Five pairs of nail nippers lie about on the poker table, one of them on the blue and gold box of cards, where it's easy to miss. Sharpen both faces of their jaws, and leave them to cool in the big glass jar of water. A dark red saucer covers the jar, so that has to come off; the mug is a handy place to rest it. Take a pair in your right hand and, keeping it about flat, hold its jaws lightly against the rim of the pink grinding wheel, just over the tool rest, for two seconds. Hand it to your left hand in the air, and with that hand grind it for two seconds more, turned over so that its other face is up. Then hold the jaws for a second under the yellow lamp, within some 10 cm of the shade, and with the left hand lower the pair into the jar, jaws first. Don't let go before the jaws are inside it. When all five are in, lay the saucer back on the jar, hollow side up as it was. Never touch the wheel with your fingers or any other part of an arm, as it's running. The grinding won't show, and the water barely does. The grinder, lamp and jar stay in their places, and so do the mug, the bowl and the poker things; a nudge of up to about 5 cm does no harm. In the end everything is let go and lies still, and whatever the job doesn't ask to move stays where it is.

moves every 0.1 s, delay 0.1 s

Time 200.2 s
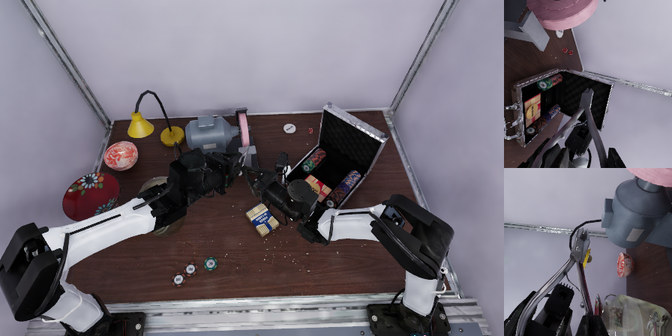C556 R489668363426496568505599512007 L487659365561530573509405531032

L506490503
L503491504
L504492504501499499467
L504491503501500498467
L504492503501500499482
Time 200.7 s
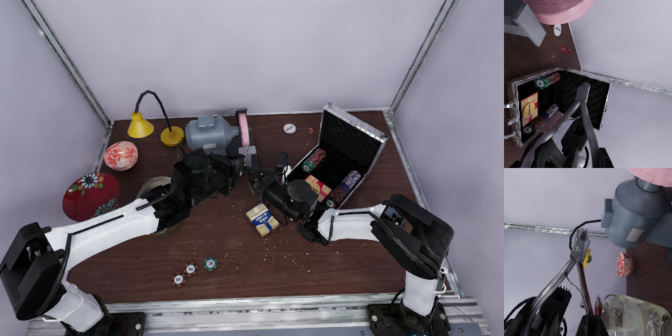C556 R488668363426496567505599511007 L489658364561529574508405530013

L503496502500500499493
L503496502500500499493
L503496501500500499493
L503497501
L502497500
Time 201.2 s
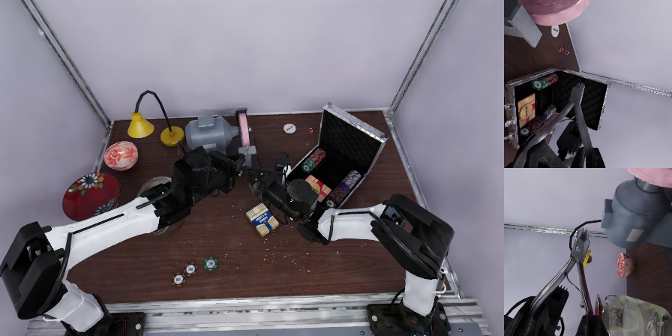C556 R489668363427496568505599511007 L489657365560529574508405530008

L502497500
L501498500
L501498500
L501498500
L501498500
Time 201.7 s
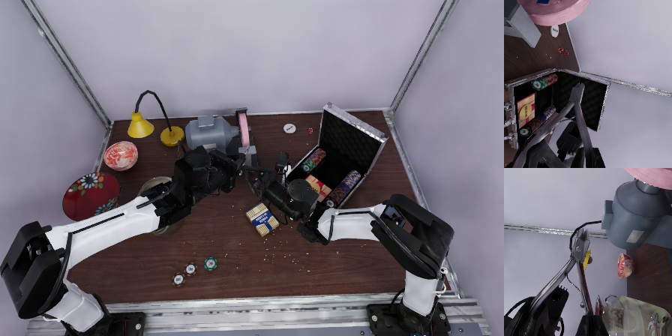C556 R489668364427496568505599511007 L489657365560529575508405530008

L501498500
hold
hold
hold
hold
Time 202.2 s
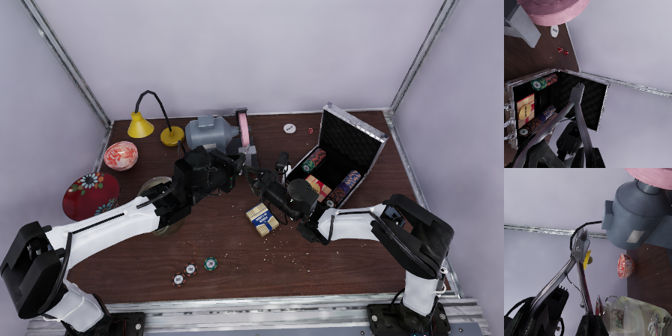C556 R489668364427496568505599511007 L489656365560529575508405530008

hold
hold
hold
hold
hold
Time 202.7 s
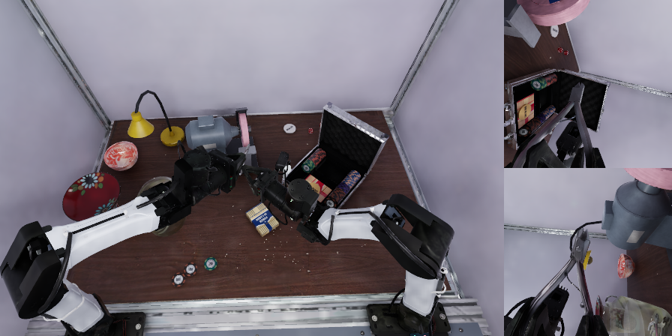C556 R489668364427496568505599511007 L489656365560529575508405530008

hold
hold
hold
hold
R500501499500500500530
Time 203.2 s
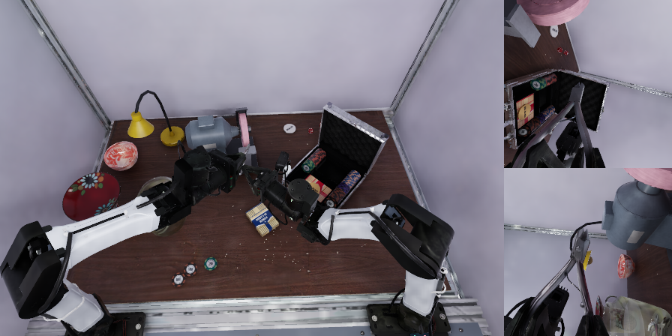C556 R489668364427496568505599511007 L489656365560529575508405530008

R500501499500500500530
R500501499500499500525
R503506501 L498499500
R504509503 L496499501
R504509503 L496499501
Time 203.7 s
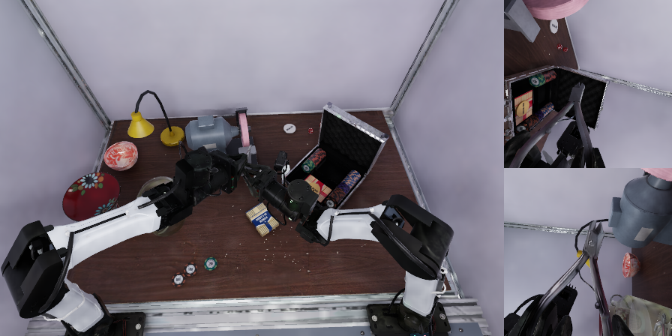C556 R488666363426493567502599513035 L490657365561528574506405531008

R504509503 L497499501
R503508501 L497499501
R503508501 L497499501
R504507498 L497499501
R506506496499501499500 L498499500
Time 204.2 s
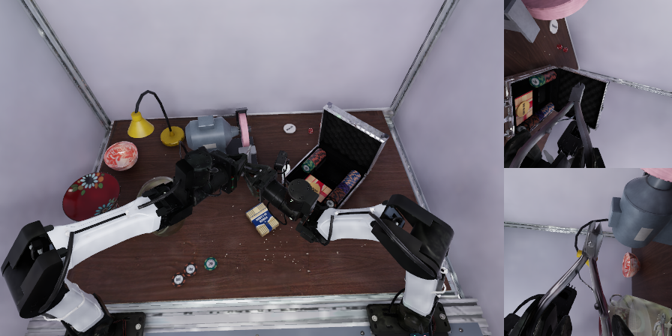C556 R488666363426493567503599513035 L490657365561528574507405531008

R514508486499500498500
R522505478500500497500
R534505477501498489500 L498500500
R542502481503497482500 L497500500501499501493
R555502496505495469500 L497502497502499507493
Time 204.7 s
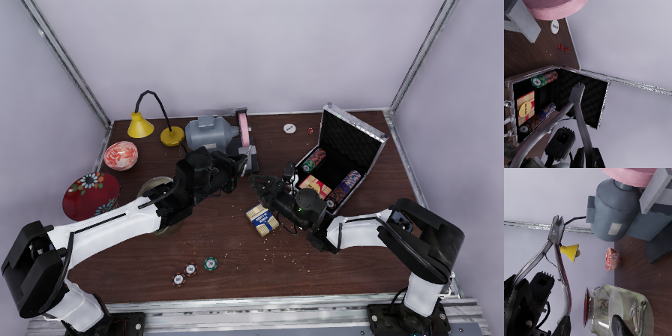C556 R495674357425503566512599509035 L490657365561529574508405531008

R567508508505494457500 L496505495503499512493
R577512513505494448500 L496514491507499525493
R582517508504493443500 L498520486509500535493
R583518498503492440500 L502527486512501545493
R584514492503491440500 L503535490514501552493
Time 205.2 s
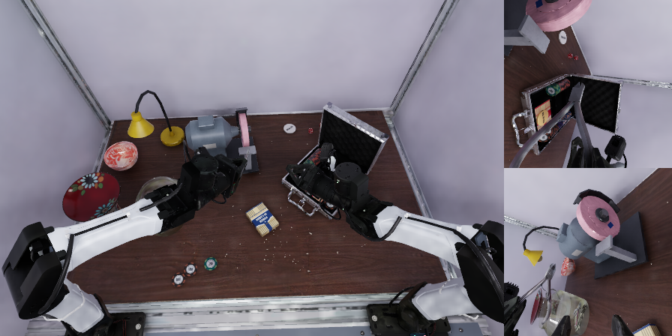C556 R525671365434530569555582517035 L490659362555535576527407524008

R585511480503491439500 L502546499514500558493
R586508472503492440500 L500558505513499562493
R580505462503493443500 L496561511513499564493
R577501459504496446500 L493555515514499563493
R559499462503497458500 L491546522515499561493
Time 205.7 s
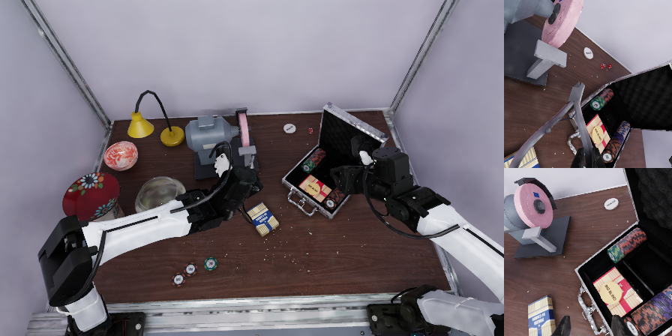C556 R556671360460560570591531526035 L496671362532548581577436507008

R545497469503499469500 L490538527515499560493
R528500481501500481500 L489530527512499551493
R517502490500502489500 L488525523510499544493
R511505495499502493500 L487519515506498531493
R508505498499502495500 L489514509503497521493
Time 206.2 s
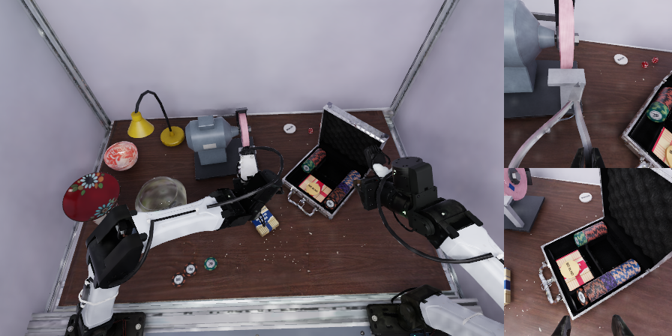C556 R567668351474564572595503531035 L497682370507546588599487499008

R507504498499502496500 L491510505501497513493
R506503498499502497500 L491509503500497509493
R506503498499503497500 L491511502500497508493
R505503498499502498500 L491513501499497507493
R504502499 L491513501499496507493
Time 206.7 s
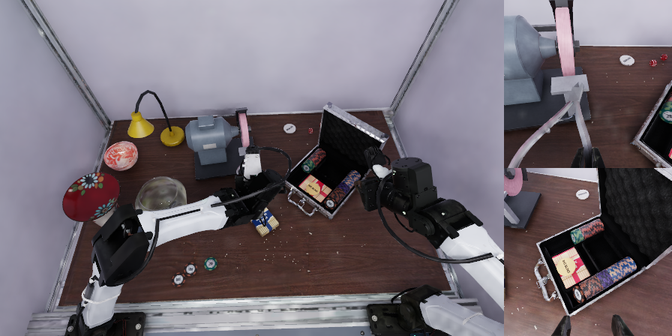C556 R568669351477565572595500530035 L497682372504544590600496498008

R502501499 L492513501499497506493
L494510501499498505493
L496505500
L497500500
L498499501
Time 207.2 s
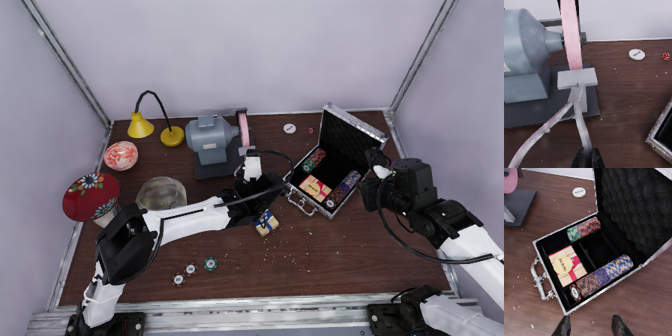C556 R569669351478566572596499529035 L495685372499545589600502500008

hold
hold
hold
hold
hold
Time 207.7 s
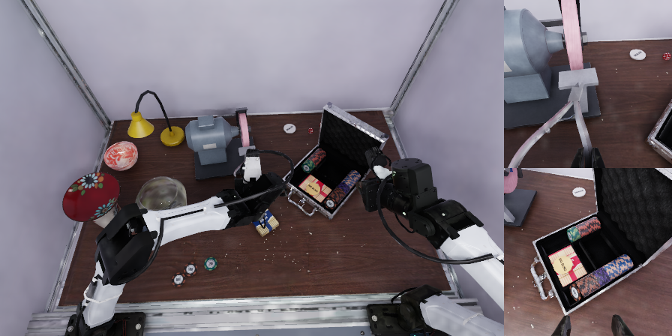C556 R569669350478566572596499529035 L495685372499545589600503500008

hold
hold
hold
hold
L501497503
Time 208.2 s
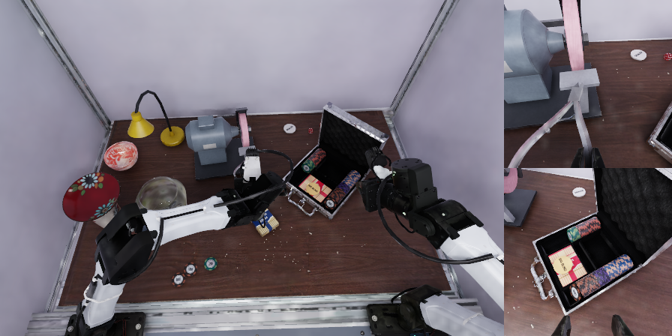C556 R569669350478566572596499529035 L494685372498545589600503501008

L502495506501501498493
L502494515503501498493
L502492522504501497493
L503495524504501497493
L504499522503501497493
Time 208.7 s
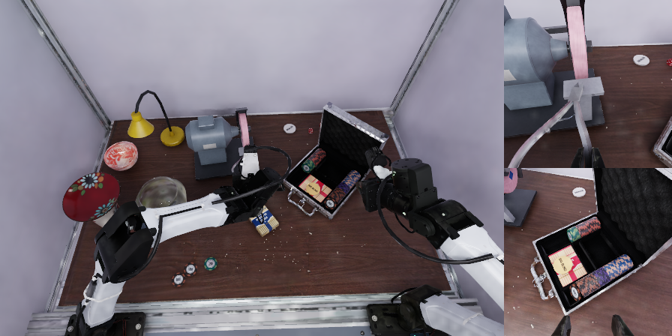C556 R569669350478566572596499529035 L493684376497543590600503502008

L508503517501502497493
L511504512500503497493
L512502509500503497493
L511501509500503496493
L510502510501503496493
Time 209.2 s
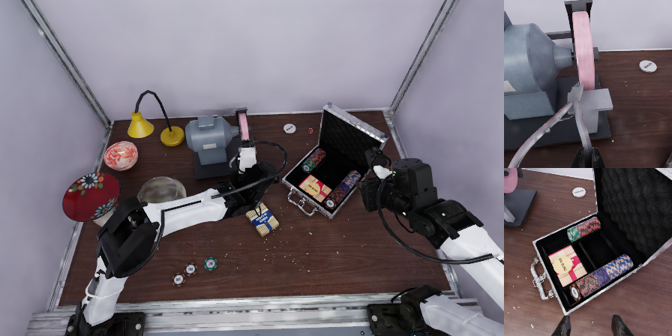C556 R569669350478566572596499529035 L491685381496542591600503503008

L510502510500503497493
L509503510500502497493
L509503509500502497493
L510502506500502497493
L510501505500502497493
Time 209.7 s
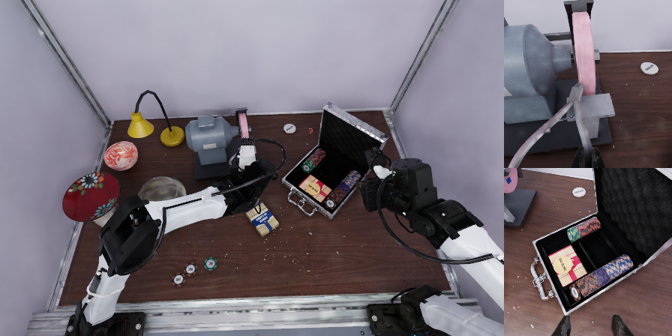C556 R569669350478566572596499529035 L491686383496542591600503503008

L510500504500503497493
L509500504500503497493
L508500504500502497493
L507500504500502497493
L507500503500502497493
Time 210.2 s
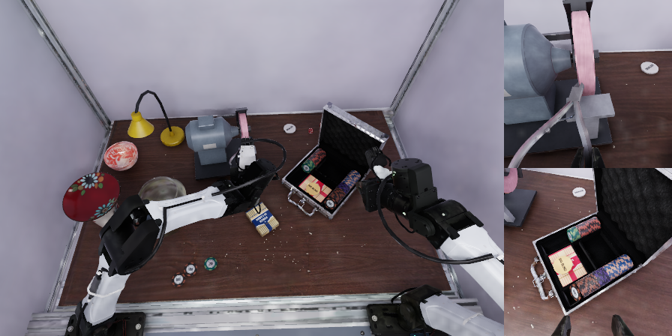C556 R569669350478566572596499529035 L491686383496542591600503502008

L507500503500502497493
L507500503500502497493
L507500503500502497493
L507500503500502497493
L506500503500502497493
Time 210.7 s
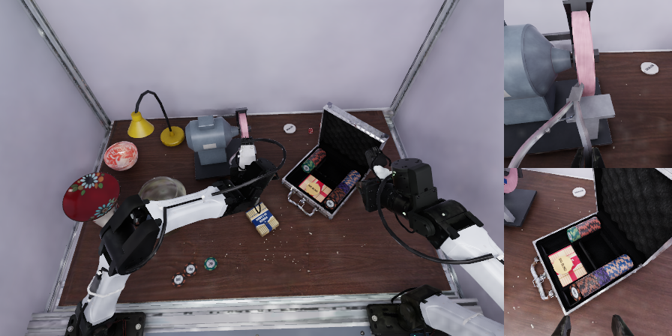C556 R569669350478566572596499529035 L491686384496542591600503503008

L506499502500502497493
L506499501500502497493
L506499501500502497493
L506499501500502497493
L505499501500502498493
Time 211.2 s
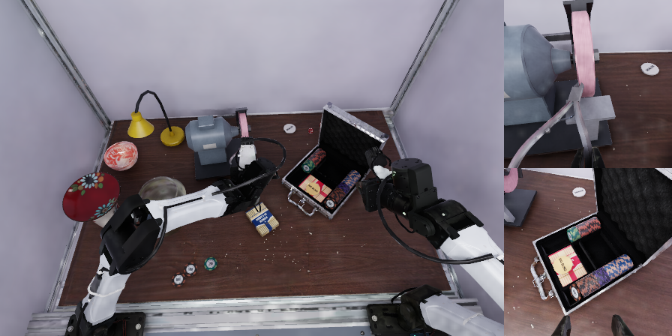C556 R569669350478566572596499529035 L491686384496542591600503503008

L505500500500502498493
L505499500500502498493
L505499500500502498493
L505499500500502498493
L505499500500502498493
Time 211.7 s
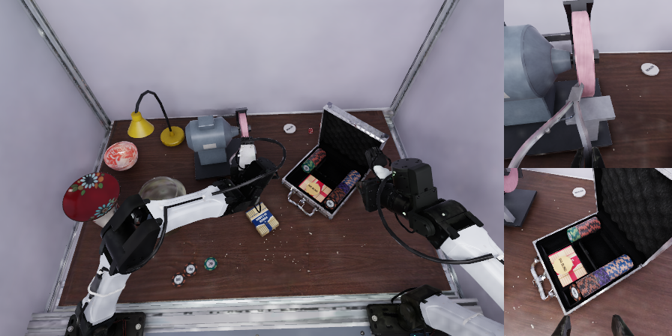C556 R569669351478566572596499529035 L491686384496542591600503503008

L505499500500502498493
L505499500500502498493
L505499500500502498493
L505500500
L505499500500502498493
